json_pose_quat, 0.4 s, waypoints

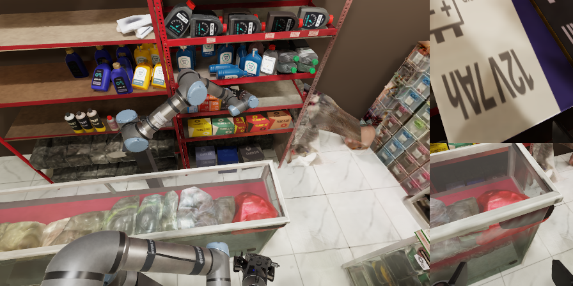R 567 -397 165, 23 63 -74, 94 -34 0, 88. L 701 766 34, -22 90 -38, -91 -5 40, 88. Camera 395 -570 1141, 7 61 -79, 99 -12 0
{"right": {"position": [0.567, -0.397, 0.165], "rotation": [0.207, -0.764, -0.536, -0.293], "gripper": 0.088}, "left": {"position": [0.701, 0.766, 0.034], "rotation": [0.237, -0.523, 0.647, 0.501], "gripper": 0.088}}

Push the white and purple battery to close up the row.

{"right": {"rotation": [0.206, -0.763, -0.537, -0.294]}, "left": {"position": [0.689, 0.767, 0.033], "rotation": [0.234, -0.522, 0.648, 0.504]}}
